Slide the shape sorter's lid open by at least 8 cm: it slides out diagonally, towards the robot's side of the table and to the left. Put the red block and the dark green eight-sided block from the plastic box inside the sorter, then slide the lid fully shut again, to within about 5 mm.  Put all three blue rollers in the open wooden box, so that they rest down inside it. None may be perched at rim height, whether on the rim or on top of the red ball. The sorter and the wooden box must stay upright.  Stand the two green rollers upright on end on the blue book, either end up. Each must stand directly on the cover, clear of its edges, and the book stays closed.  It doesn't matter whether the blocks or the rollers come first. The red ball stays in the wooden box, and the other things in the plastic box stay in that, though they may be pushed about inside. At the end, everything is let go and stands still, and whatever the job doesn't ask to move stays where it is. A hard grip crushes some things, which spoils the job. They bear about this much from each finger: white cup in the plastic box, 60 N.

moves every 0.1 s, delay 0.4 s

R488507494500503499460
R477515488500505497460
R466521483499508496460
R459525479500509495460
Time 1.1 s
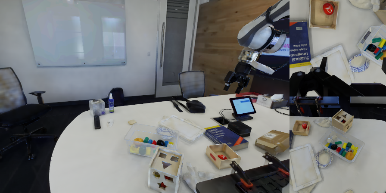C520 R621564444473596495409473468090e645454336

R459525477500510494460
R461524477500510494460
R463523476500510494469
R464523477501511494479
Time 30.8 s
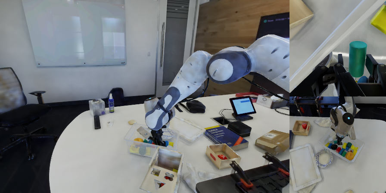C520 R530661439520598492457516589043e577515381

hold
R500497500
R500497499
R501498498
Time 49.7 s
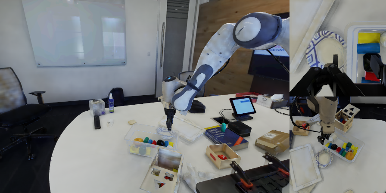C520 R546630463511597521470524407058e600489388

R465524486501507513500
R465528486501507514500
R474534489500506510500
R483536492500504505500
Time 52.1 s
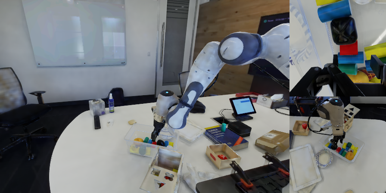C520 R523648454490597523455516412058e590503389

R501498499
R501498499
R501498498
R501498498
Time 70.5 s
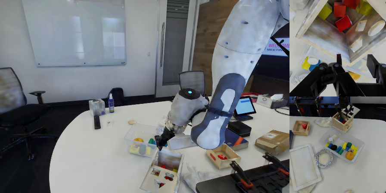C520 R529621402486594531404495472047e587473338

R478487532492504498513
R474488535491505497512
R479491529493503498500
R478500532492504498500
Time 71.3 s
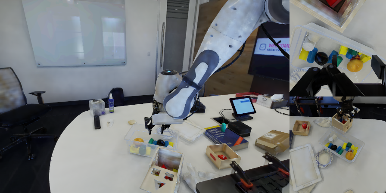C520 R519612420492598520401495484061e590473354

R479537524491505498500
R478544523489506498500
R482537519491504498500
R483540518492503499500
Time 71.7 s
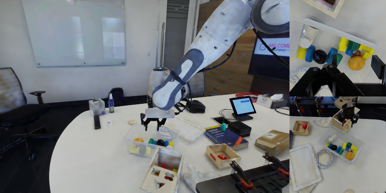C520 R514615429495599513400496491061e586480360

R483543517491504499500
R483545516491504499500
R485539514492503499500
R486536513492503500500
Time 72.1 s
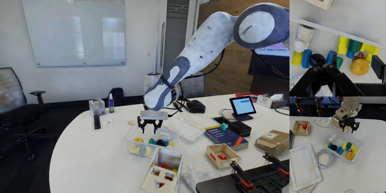C520 R511625434497600506400498498061e581489367

R486532511493503500500
R487528509493502500500
R488524508494502500500
R489521506494502500500
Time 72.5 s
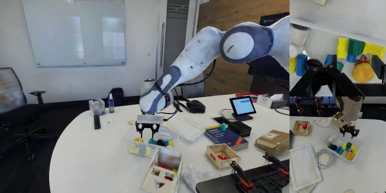C520 R508636438499600500400499503061e578499372

R490518505495502500500
R491516504495502501500
R492515503495502501500
R493515502495502500500
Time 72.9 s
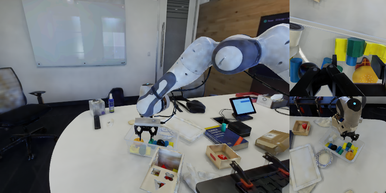C520 R507642441500600496400500505061e576507376

R494515502495502500500
R494512501496501500500
R495509500497501501500
R495507499497501501500
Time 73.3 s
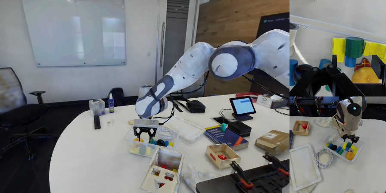C520 R505645442500600494400500507061e575511378

R496505498497501501500
R496504498497501501500
R497504498497501500500
R498504499
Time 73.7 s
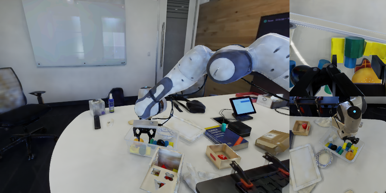C520 R505647443500600494400500507061e575514378

R498504500
R499502500
hold
hold
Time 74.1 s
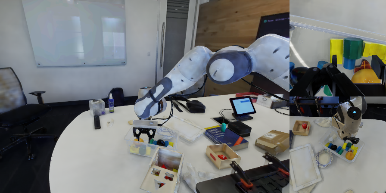C520 R504648442500600492400500508061e575515379

hold
hold
hold
hold
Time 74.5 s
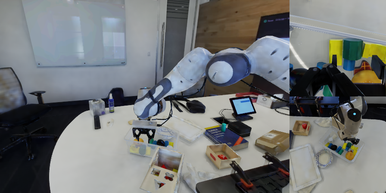C520 R504649442500600491400500508061e575516379

R501507498
R502515497500501499500
R502522496
R501526496500502498500
R499524498
R497520500
R496512502
R495507502
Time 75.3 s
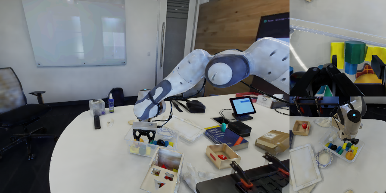C520 R505653441501599490400502508061e575518380

R501503502
R506501501
R512501501
R517501500
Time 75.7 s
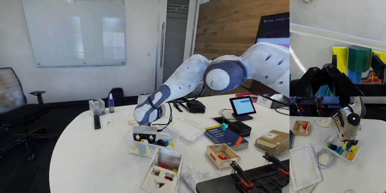C520 R505657440502599489400503508061e574522380

R521500499
R523498498
R519496497
R514494497
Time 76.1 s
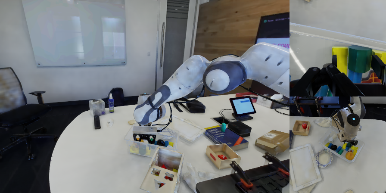C520 R506658440502599489400503509061e574522380

R505495497
R500496497
R497498498
R497501498
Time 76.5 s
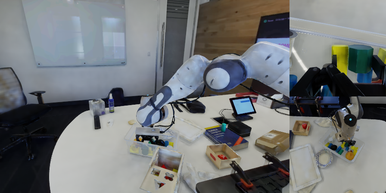C520 R510659441502599489401503510061e575521381

R498504498
R499506499
R499509499
R499508500
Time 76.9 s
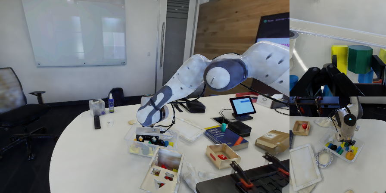C520 R510659440502599489401503510061e575521381

R498507501
R497504502
R497503503
R497503503
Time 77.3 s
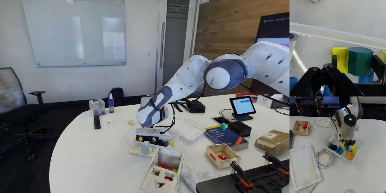C520 R510660439502599489401504510061e575521381

R497503503
R498503502
R499502501
hold
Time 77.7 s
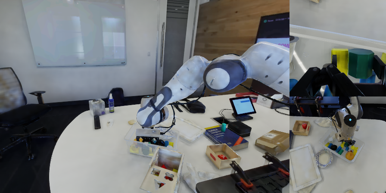C520 R510661439502599489401503510061e575522381

hold
R502499502
R502499502
R502499501
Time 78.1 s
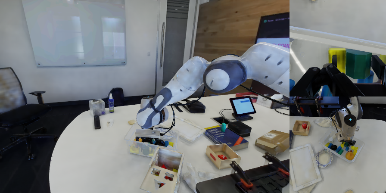C520 R509662439501600490401502510061e574522380

hold
hold
hold
hold
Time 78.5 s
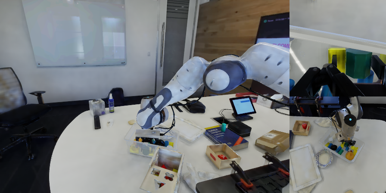C520 R510662440501600491401502510061e574522380

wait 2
R501499500499500500460
R501499499499500500460
R501499499499500500460
R501499499500500500460
R501499499500500500461
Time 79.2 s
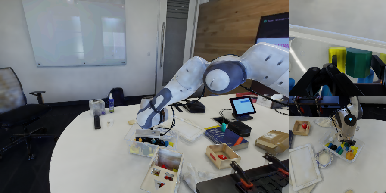C520 R510662440501600491401502510059e574522380

R501499499500500500461
R501499499500500500461
hold
hold
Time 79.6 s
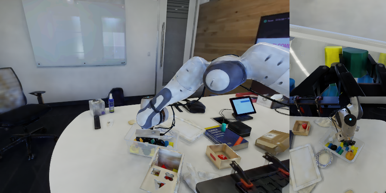C520 R510662440501600491401502510040e574522380

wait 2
R502491498
R504482497
R504458497
R503436498
R506420492
R510412484
R517412473
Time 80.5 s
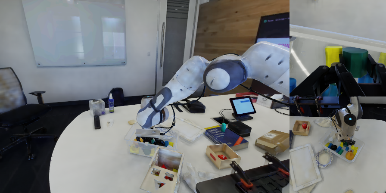C520 R510659440501600491401502510040e575518379

R522416466
R529426455499498498490
R533435447499497498490
R536457445498492499490
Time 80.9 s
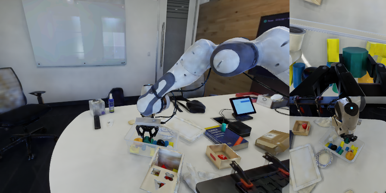C520 R509637439499600492401500510040e578503375

R535476446498487499490
R534490450498484500490
R523496467500487501490
R518502469500487502490
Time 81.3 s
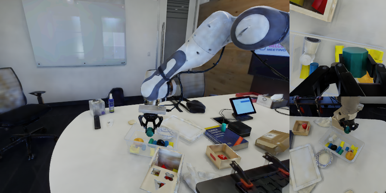C520 R515617427500599489400501507040e585485367

R516504469501486502490
R516507466500485503490
R512505471501488503490
R510503474501489503490
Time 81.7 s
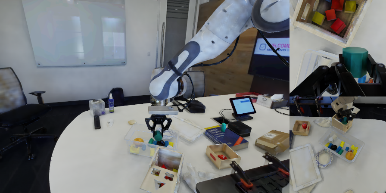C520 R524616413502599485400501494040e591476362

R508501479501490503490
R506500482500491503490
R503499485500493503490
R501498489500494503490
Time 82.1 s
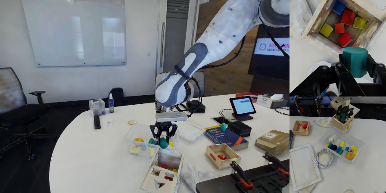C520 R530620403503599484402500482040e594473360

R499497492501495504490
R497497494501496504490
R496497495501497503490
R496497496500497503490
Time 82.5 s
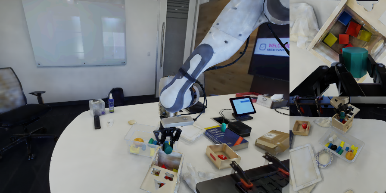C520 R534622397504598483404500474040e595472358

R495497496500497503490
R494496498501498503490
R493495501501499503490
R492495503501499503490
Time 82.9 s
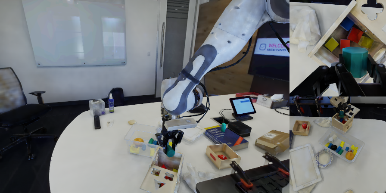C520 R536623394504598483405499470040e596471358

R491494504501499503490
R490494504501500503490
R490494504501500503490
R492495504
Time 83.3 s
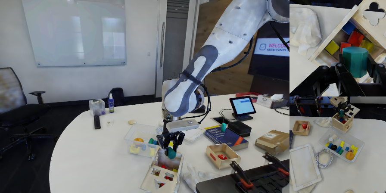C520 R537624392505598483405499468040e596470358

R494497503
R496499502
R497500501
R498501501
